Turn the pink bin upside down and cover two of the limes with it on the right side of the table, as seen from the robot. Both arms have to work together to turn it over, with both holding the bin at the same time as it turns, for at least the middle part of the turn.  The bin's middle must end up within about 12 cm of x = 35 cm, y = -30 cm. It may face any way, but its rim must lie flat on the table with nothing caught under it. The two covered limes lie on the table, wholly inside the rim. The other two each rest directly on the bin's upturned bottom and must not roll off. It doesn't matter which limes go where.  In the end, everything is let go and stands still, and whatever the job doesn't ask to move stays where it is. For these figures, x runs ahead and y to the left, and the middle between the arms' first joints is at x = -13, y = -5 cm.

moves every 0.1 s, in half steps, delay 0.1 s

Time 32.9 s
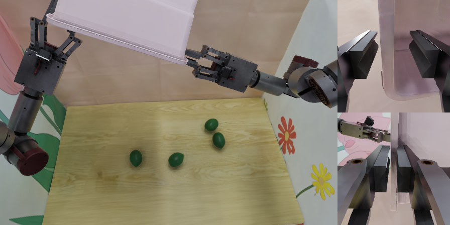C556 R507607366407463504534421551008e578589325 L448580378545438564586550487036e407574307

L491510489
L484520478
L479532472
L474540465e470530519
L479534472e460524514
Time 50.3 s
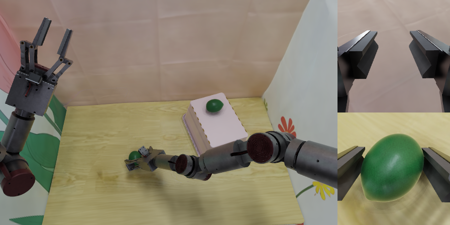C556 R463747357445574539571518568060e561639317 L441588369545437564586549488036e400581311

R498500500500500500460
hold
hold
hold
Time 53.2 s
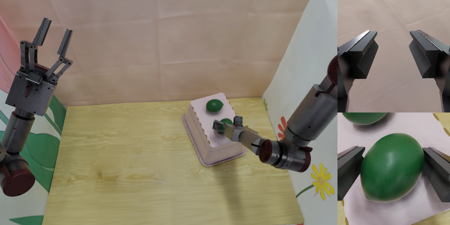C556 R558711378491573568598518493060e595593338 L441588369545437564586549488036e400581311

hold
hold
R502502500498502498516
R502502500498502498516
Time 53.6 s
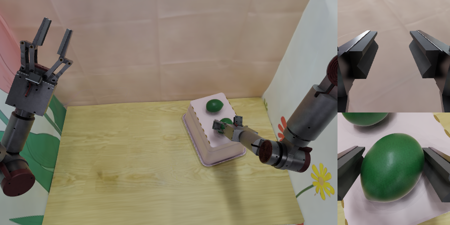C556 R558712378492573568598518492061e595594338 L441588369545437564586549488036e400581311

R500502498500500500513
hold
hold
hold
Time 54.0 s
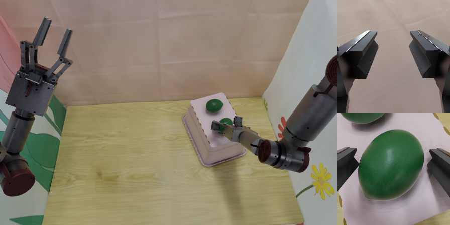C556 R558712377492574567598518492074e595592337 L441588369545437564586549488036e400581311

hold
R502480484
R506460466
R506440448
R505426438
R503438452e488440464
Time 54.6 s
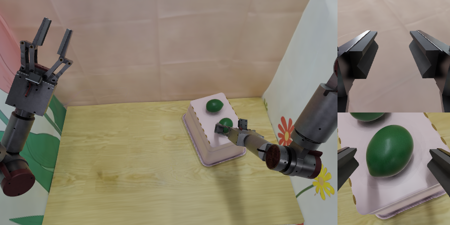C556 R560701367493574567598517492074e595586334 L441588369545437564586549488036e400581311

R501456468e488452466
R500476484
R498492498
hold
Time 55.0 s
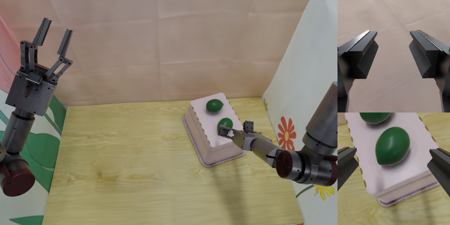C556 R560696363492573567598517492074e593578330 L441588369545437564586549488036e400581311

hold
hold
hold
hold
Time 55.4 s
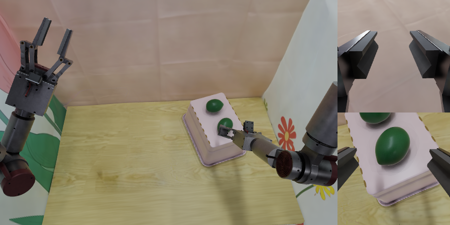C556 R560696363492573567598517492074e593578330 L441588369545437564586549488036e400581311

hold
hold
hold
hold
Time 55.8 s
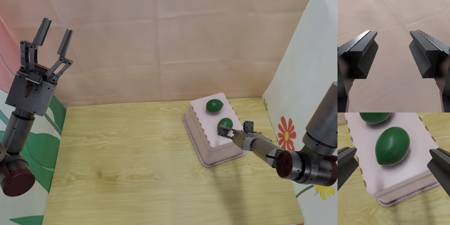C556 R560696363492573567598517492074e593578330 L441588369545437564586549488036e400581311

hold
hold
hold
hold
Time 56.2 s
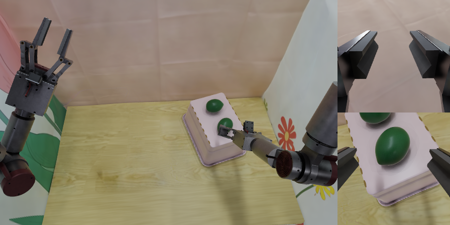C556 R560696363492573567598517492074e593578330 L441588369545437564586549488036e400581311

done
